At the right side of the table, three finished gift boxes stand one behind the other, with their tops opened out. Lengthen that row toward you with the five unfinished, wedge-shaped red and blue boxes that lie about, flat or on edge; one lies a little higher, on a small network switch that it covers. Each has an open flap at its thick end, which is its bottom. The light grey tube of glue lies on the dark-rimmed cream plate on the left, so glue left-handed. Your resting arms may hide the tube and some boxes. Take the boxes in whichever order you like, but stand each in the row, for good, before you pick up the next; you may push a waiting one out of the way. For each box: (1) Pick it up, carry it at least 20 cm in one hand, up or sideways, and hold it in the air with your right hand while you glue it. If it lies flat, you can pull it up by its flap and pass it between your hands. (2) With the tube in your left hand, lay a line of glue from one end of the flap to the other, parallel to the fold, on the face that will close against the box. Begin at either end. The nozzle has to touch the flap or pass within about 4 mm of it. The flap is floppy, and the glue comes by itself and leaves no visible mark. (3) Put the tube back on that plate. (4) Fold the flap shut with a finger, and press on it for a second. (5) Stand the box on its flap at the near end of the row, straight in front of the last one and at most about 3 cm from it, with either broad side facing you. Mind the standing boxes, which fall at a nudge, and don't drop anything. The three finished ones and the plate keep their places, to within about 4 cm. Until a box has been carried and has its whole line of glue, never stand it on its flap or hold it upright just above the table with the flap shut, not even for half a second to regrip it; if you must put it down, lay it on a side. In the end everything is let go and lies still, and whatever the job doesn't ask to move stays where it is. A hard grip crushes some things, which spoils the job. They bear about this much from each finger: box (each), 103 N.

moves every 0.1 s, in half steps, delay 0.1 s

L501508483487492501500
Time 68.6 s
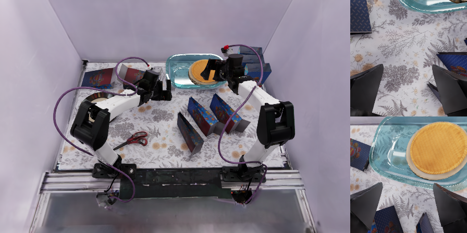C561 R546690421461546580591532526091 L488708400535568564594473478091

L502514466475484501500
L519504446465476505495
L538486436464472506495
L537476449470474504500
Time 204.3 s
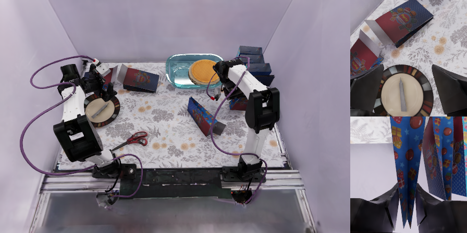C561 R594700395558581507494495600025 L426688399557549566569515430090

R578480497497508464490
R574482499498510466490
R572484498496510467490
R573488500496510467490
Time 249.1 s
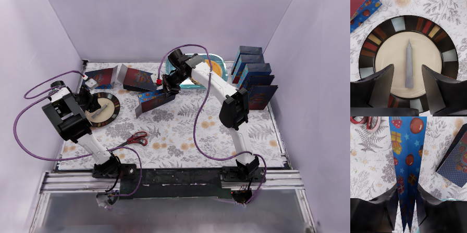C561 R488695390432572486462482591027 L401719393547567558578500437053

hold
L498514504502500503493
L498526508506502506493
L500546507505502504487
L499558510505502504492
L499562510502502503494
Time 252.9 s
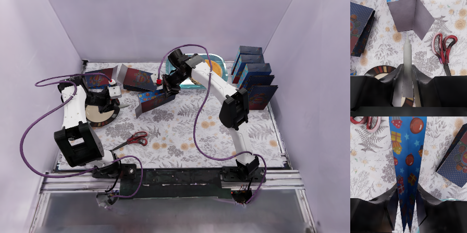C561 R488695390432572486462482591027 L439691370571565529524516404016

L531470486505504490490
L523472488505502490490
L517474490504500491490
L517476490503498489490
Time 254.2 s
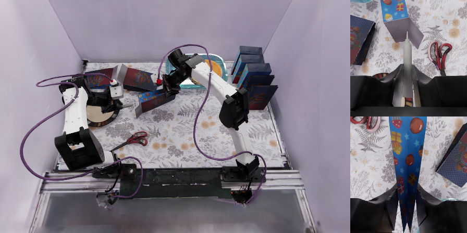C561 R488695390432572486462482591027 L444687368575560528522517404016

L497502502
L497502502
L497502502
L497502502
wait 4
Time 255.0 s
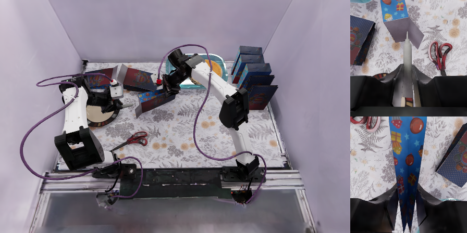C561 R488695390432572486462482591027 L444687368575560528522518404016

L501500494
L502500487502498503490
L504500483
L506500480
L506506480501500502490
L508512479
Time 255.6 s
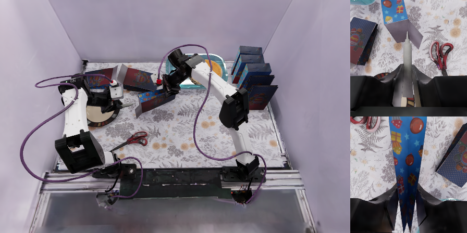C561 R488695390432572486462482591027 L445685368574560530521522405016

L507516481
L508516483
L508512486
L508512486
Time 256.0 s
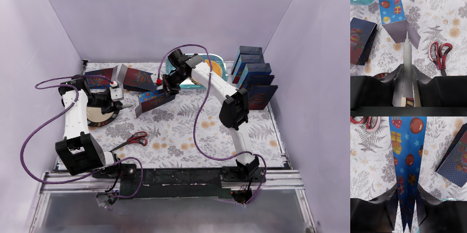C561 R488695390432572486462482591027 L445685366574560530521522405016

L507524489490500499490
L505536490483502496490
L505546492478502495490
L505550497475502494490
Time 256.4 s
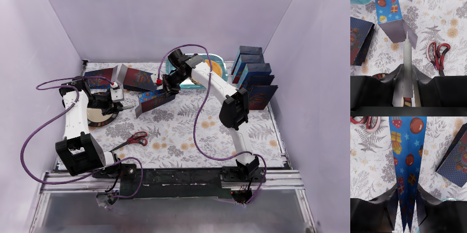C561 R488695390432572486462482591027 L445687366575560529522519404016

L506554494472502493490
L506552494472502493490
L503552498472502493490
L503552498472502493490
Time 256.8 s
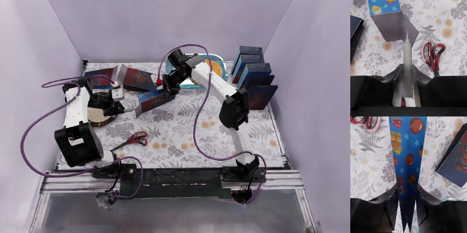C561 R488695390432572486462482591027 L445694366578560520522505402016

L505552497471502495490
L506552494472502493490
L504552495472502493490
L504552495472502493490
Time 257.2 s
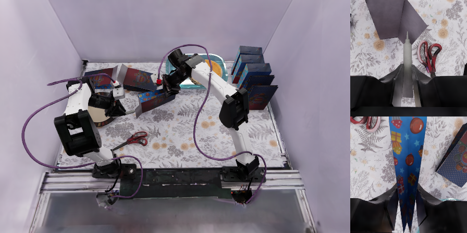C561 R488695390432572486462482591027 L445700367580559512521492403016

L502552496472502493490
L502550496474502495490
L503548498474502495490
L503546498476502496490
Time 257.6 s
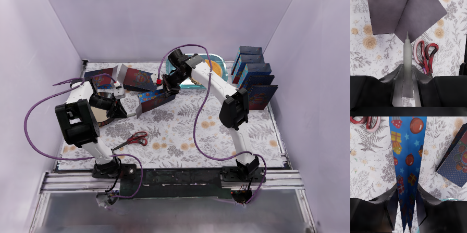C561 R488695390432572486462482591027 L445707367583556504520478405016

L503532498483502499490
L503528501486502499490
L501524502487502498490
L501526502486502499490
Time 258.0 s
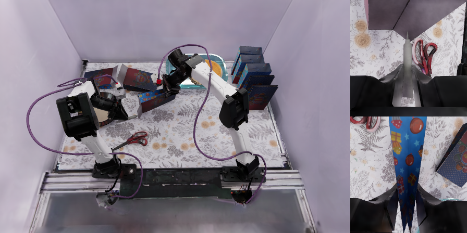C561 R488695390432572486462482591027 L446712367584554500519470407016

L501522502488502500490
L499518503491502501490
L500516504491502501490
L500520504488502500490
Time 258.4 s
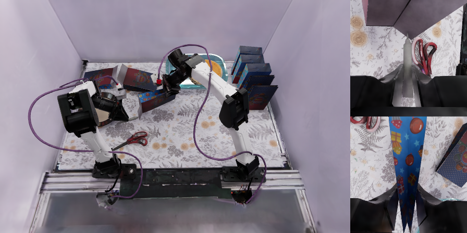C561 R488695390432572486462482591027 L446715367585553497519465408016

L499522503488502500490
L501514502491502501490
L501508502
hold
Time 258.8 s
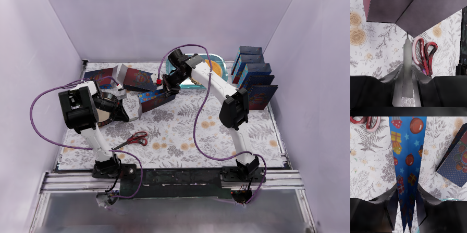C561 R488695390432572486462482591027 L446717368585552495518461410016

hold
hold
L502504499
L501504497
L499504498
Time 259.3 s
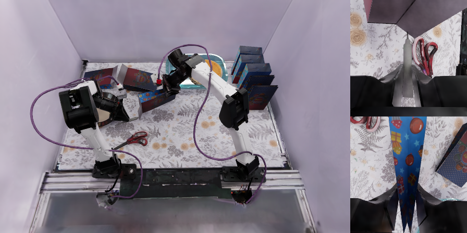C561 R488695390432572486462482591027 L446717368585552494518461410016

L498502497
hold
hold
hold
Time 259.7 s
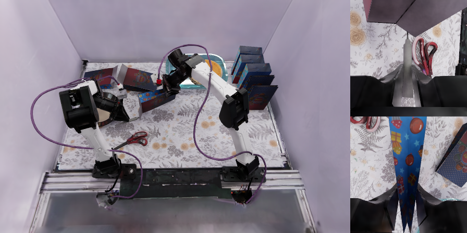C561 R488695390432572486462482591027 L446717368585552494518460410016

hold
hold
L478500499
L456500497501502502490
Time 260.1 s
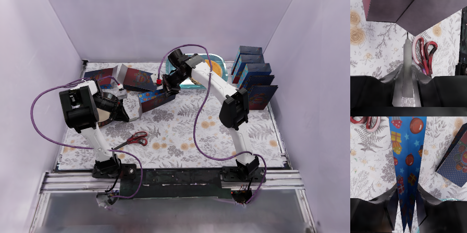C561 R488695390432572486462482591027 L446717368585553493518460410016

L433498509503492505490
L416494516505482509490
L422492518505480509490
L424488528510474513490
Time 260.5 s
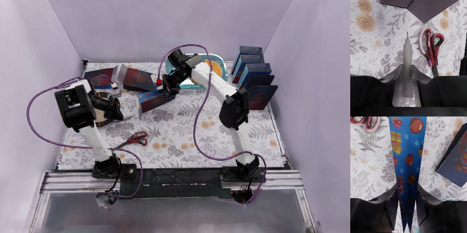C561 R488695390432572486462482591027 L435717372582557501526464410016

L426486536514468515490
L442490528510472513490
R485498509500512500490 L435488540516468518490
R471498518503524501490 L428484551521464522490
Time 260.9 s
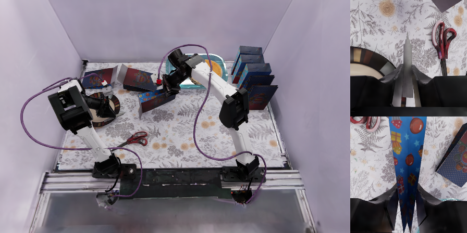C561 R488695390432572486462482591027 L427718375579560512537468413016

R470498521503526501490 L433484548522468520490
R463500516502530499490 L423488554523464521490
R459504506499534498490 L418494558523464521490
R467508504498532497490 L425496553522466520490
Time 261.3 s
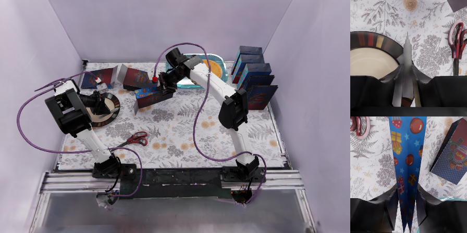C561 R482694393430571495474480594027 L418717382570565529554478418016

R465510500498534497490 L418496558524462523490
R464502503501536497490 L413494561527460525490
R473500505502532499490 L427494550524466520490
R473498502503528501490 L430504543524466520490
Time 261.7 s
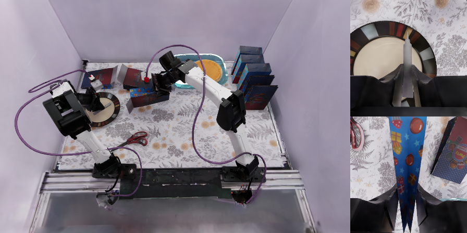C561 R476695392431572503485482597027 L408718390558568545568491427016

R474498500503526501490 L433514539525466518490
R483496503503520501490 L450540526520474513490
R489492505503514501490 L464558518515482509490
R496494505503510501490 L473544514512490509490
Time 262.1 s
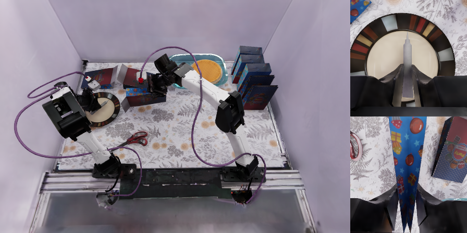C561 R473696391431572508492482598027 L403723392550568554575497434016

R501494506503508501490 L479542508508494505490
R501494506504508500490 L483542503505494504490
R501494506504506500490 L487534501504496502490
R502496503 L489526497
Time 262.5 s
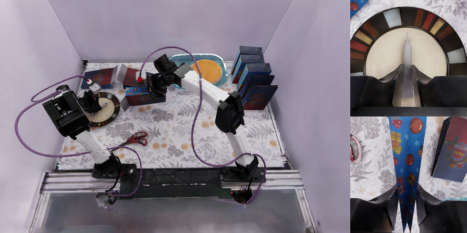C561 R473696392431572510495482598027 L402729393548568556577499436016

R500496500 L487514498
L488508500504496502490
L487508498
L489506497
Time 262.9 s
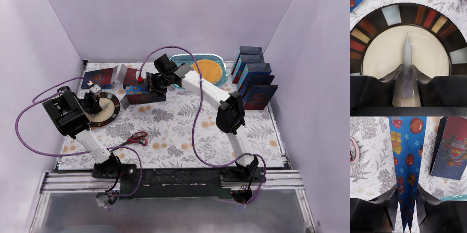C561 R473695392431572512497480598027 L402731393547568556577499436016

L492504498503496501521
L497502499502498499521
L502500499500500500519
hold
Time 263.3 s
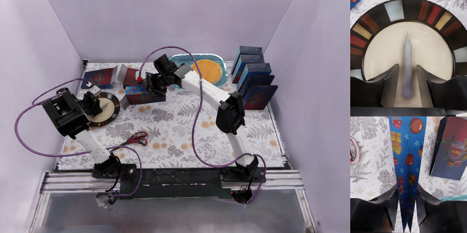C561 R473695392431572512496480598027 L400731393546568558578500437036

hold
hold
hold
L507480493498500497500
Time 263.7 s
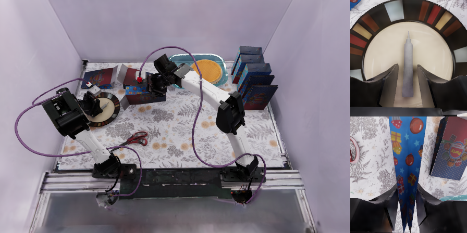C561 R473695392431572512496480598027 L400731393546568558578500437036

L512462488494500494500
L518432487497500495510
L521402492501500497510
L518390498507500500508
L531392493510502501512
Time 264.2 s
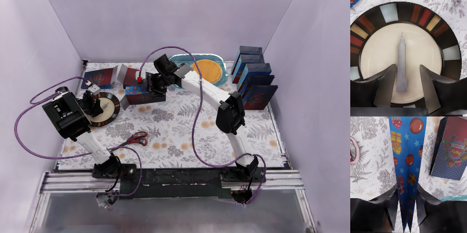C561 R473695392431572512496480598027 L402725391547568556578497438046

L545406482508504498512
L561412474509506495509
L555434478506506494500
L561440474507506493513
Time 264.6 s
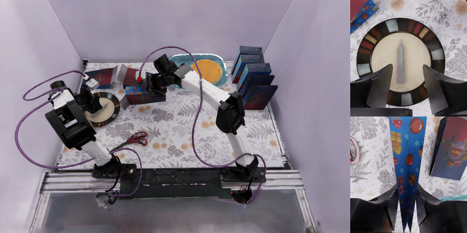C561 R473695392431572512496480598027 L406710389545566560578504438058

L569444467508506490513
L580438462508508490510
L566446473508508490500
L562440476511508491516
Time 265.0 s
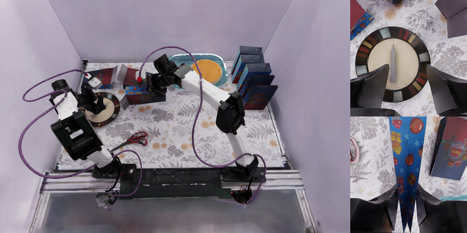C561 R473695392431572512496480598027 L413703385546564562578506437070

L564446470510506489516
L572438465513508490512
L563446473511508491500
L556448477512508493505
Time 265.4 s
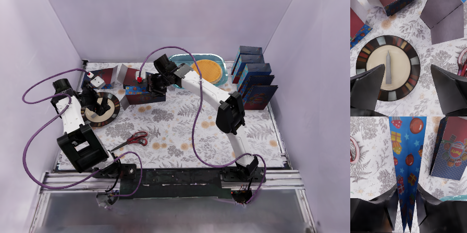C561 R473695392431572512496480598027 L420694381547560565577509436086

L547460481509506492505
L547462481509506492500
L545460482510506494500
L540466485509506495500
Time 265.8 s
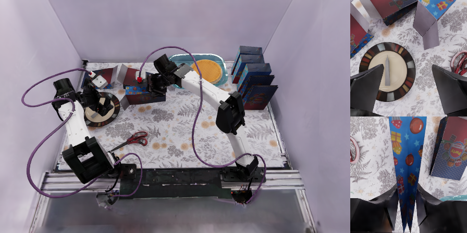C561 R473695392431572512496480598027 L425687378547555569576514436091

L533478489506506494500
L530488491503506493500
L531492493501508494500
L534492493501508494500
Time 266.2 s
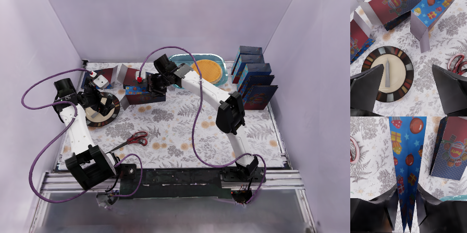C561 R473695392431572512496480598027 L427684377548553570576515436091

L535490492504508495500
L532490492504508495500
L526490493505506497500
L521492499503506498500
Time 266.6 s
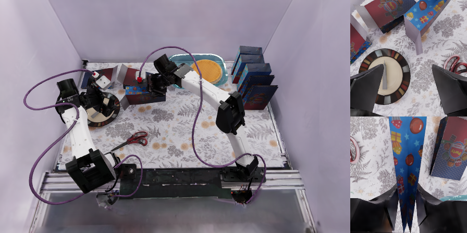C561 R473695392431572512496480598027 L430683376550553569574515435091

L516496499503504498500
L513496502
L510496501
L509494504504504500500
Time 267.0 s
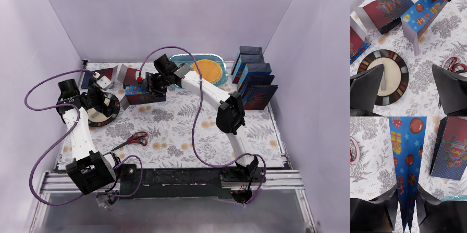C561 R473695392431572512496480598027 L432683375551552569574514435091

L508496505
L505496504
L504498502
hold
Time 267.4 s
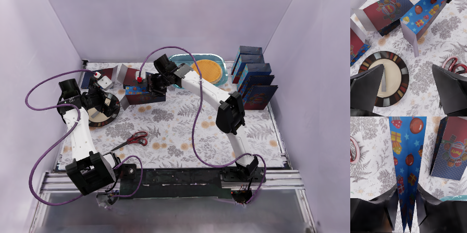C561 R473695392431572512496480598027 L432683376551552569573515434091

hold
hold
hold
hold
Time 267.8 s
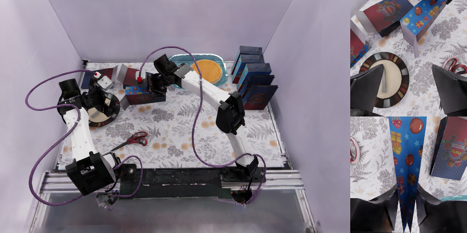C561 R473695392431572512496480598027 L433683376552551569573515434091

L502506518503498501500
L503512536506496501500
L516534544504498502500
L523548549499498503500
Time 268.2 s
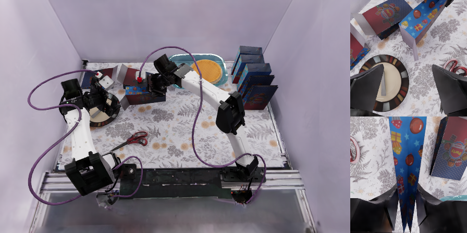C561 R473695392431572512496480598027 L436684378554549568572516432091

L504546549
L484534550498494504500
L455510553501490506500
L443498556501488506500
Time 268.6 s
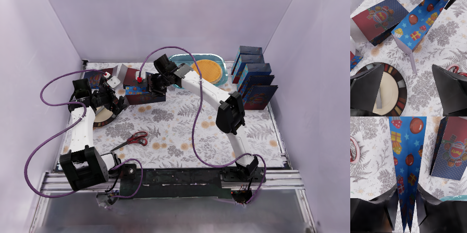C561 R473695392431572512496480598027 L439691383557550565570512429091

L442484562504488507500
L449468569508490509500
L469468568511492510500
L481472561508494509500
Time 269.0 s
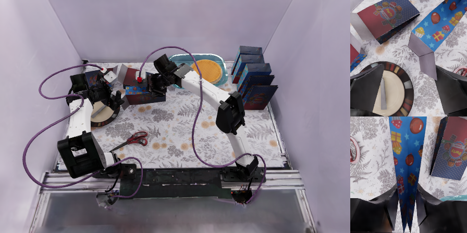C561 R473695392431572512497480598027 L435692390555551566572510431091

L489476554508494509500
L495476545508494509500
L496478540508492509500
L499478533507492507500
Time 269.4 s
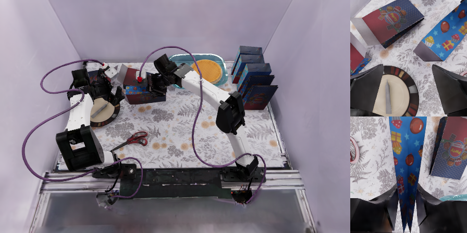C561 R474695392432572512497480598027 L435691394555551566572511431091

L498478532506494506500
R496498498 L501480528506494506500
R495498496 L504480526508496505500
R492498495 L510478524508498505500
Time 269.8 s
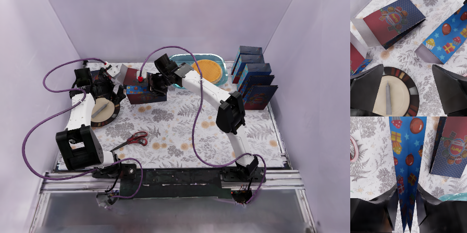C561 R474695393432572513498481598027 L436691396553553566573512432091

R491498494 L507478524508498502500
R490496492 L505478520508498502500
R489496493 L504478518507500500500
R489496493 L504476518507500500500
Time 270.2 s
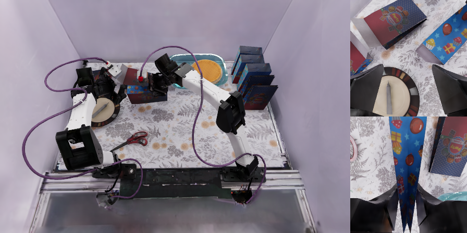C561 R475696393433573513498481598027 L437691396552553567573513433091

R489496493 L504476518507500500500
R489496493 L504476518507500500500
R490496492 L504476518507500500500
R490496492 L506476517509502499500
R490496492 L505478516509502499500
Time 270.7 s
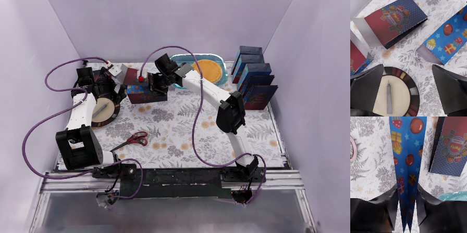C561 R475696393433573513498480598027 L437691397551554567574513434091

R490496492 L505478516509502499500
R490496492 L505478516509502499500
R490496492 L505478516509502499500
R490496492 L505478516509502499500
R490496492 L505478516509502499500
R490496492 L505478516509502499500
R490496492 L505478516509502499500
R490496492 L505478516509502499500
R490496492 L505478516509502499500
R490496492 L505478516509502499500
R490496492 L496480512506504499500
R490496492 L488482507506508499500
R513504499502500492490 L465480508506506499500
R538512505504506483490 L443480507506504499500
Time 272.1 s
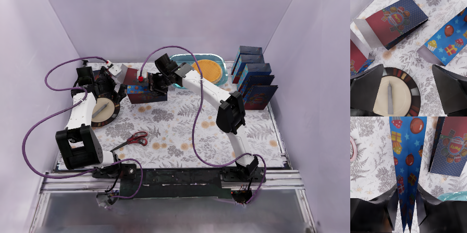C561 R475695393432573513498480598027 L436690398552553567573514433091

R571508505507512472490 L439484505504500500500
R610504514509522461490 L443496500500496500500
R627498523510528459490 L459506495
R637484521513528457490 L468506501493494497500
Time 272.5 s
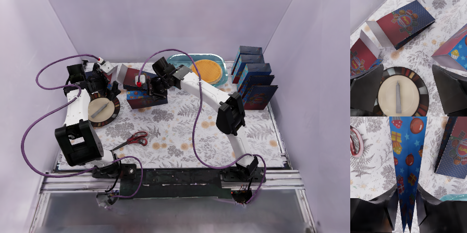C561 R478697388439578512493480598027 L429687400552549570574515434091

R643478515512528455490 L472504512492488495500
R650484511513528452490 L474504518490484492500
R654484506512528450490 L473504533488478488490
R659486503511526449490 L471504548487472487490
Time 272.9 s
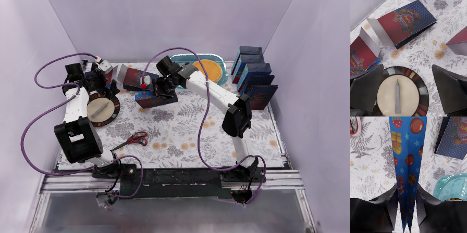C561 R489692386450585518493475597027 L428688402552549570577509436089

R660484500511526449490 L470504561486468485492
R634490507509524457490 L470504547489472490500
R636490503506524456490 L473508552489472490492
R639490501508522455490 L473512559486470490492
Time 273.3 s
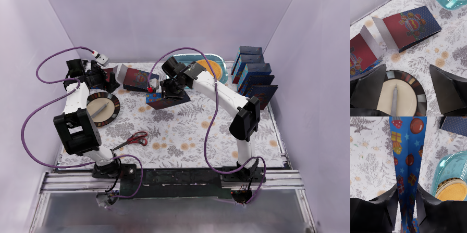C561 R500689383461589522493473596027 L427689409550549572582499443080

R652490495507522451490 L473514575484466486494
R634490500507522458490 L473514559488472491500
R637484500507520458490 L471514556488470491492
R641484500506520456490 L470510558488468491492
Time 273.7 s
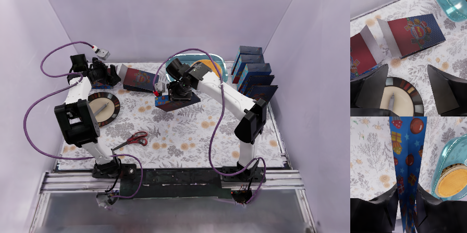C561 R511686379473593525491472596027 L427691418547550573587487453072

R656488493503520449490 L470510573485464488494
R635490499503520456490 L472510557489470493500
R638488495505520455490 L470514551488470491500
R641490493504518453490 L468510548488468491500
